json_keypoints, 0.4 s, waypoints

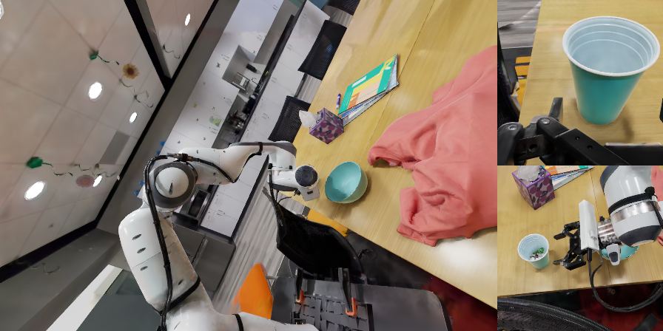R 615 99 92, 51 71 -48, 81 -58 0, 87. Camera 80 -564 568, 56 80 -22, 24 -42 -88
{"arm": {"points": [554.0, 13.3, 149.8, 571.6, 130.3, 92.3, 658.9, 67.6, 91.8]}}

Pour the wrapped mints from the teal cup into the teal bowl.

{"arm": {"points": [592.8, 55.8, 112.0, 610.2, 171.6, 52.2, 697.2, 108.5, 51.9]}}
